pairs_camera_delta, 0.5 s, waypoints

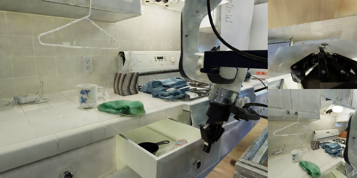R 256 210 634, -24 96 11, -78 -12 -62, 1. Camera 249, 0 -98 -20

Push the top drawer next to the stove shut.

position x=+0 y=-1 z=+2 rotation rx=+0.7 ry=-0.5 rz=-0.3 grip=-1
